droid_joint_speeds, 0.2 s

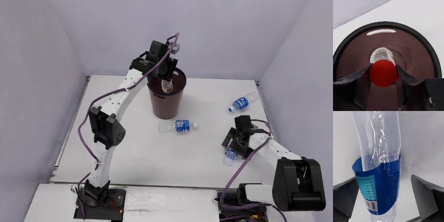R joints 2 77 37 -35 13 33, 227 -316 31, 27 -22 -94, -55 -83 4, 86. L joints -28 126 137 -47 0 0, 513 33 270, 71 -37 -60, -47 -88 -1, 39. Camera -125 29 874, 57 0 -82, 3 -100 1

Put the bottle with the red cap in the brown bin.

[0.00, 0.00, -0.02, 0.03, 0.00, 0.01, 0.00, 0.00, 0.32, -0.05, 0.16, 0.00, 0.00, 0.79]
